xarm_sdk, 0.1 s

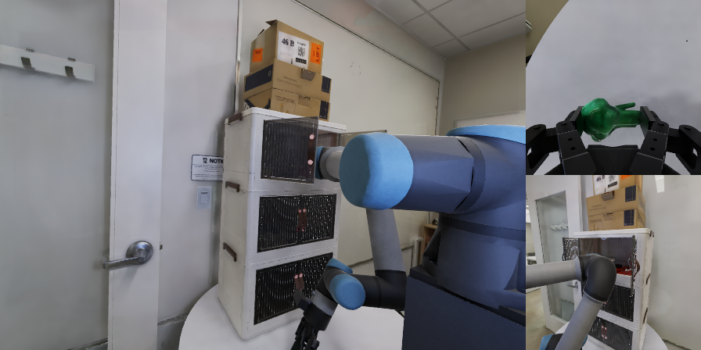R 352 55 67, 4 52 -85, 84 -49 -25, 57. Camera -107 452 626, 87 -49 -4, -49 -87 5
arm.set_servo_cartesian([351.9, 55.5, 67.0, -163.5, -27.1, 52.0])
arm.set_gripper_position(568)

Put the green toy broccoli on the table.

arm.set_servo_cartesian([352.7, 56.3, 38.6, -164.2, -27.2, 52.8])
arm.set_gripper_position(169)
